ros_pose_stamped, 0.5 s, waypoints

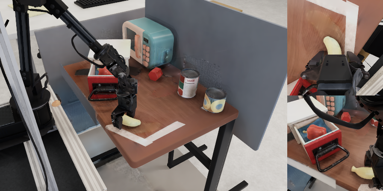R 223 -127 17, 0 -1 -100, -89 -46 0, 55. Camera -12 -642 510, 41 70 -59, 87 -50 1
pose: {position: {x: 0.2227, y: -0.1269, z: 0.0171}, orientation: {x: 0.854, y: -0.520, z: 0.003, w: 0.004}}
gripper: {position: 0.0552}

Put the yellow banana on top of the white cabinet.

pose: {position: {x: 0.2220, y: -0.1265, z: 0.0147}, orientation: {x: 0.854, y: -0.521, z: 0.000, w: 0.004}}
gripper: {position: 0.0517}
